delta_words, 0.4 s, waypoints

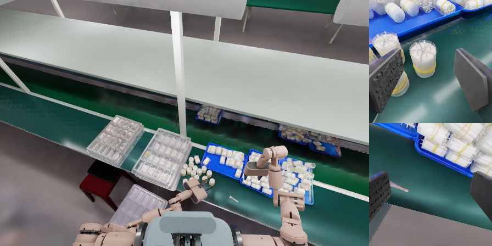R 423 1155 461, 1 100 -1, 100 -1 -3, 82. L 139 1257 462, 72 50 48, 55 1 -83, 52. Camera 1343, -2 77 63, 100 3 0

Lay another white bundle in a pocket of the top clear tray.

R right 0 L right 7 down 21 away 2 tipaway 0 open 1
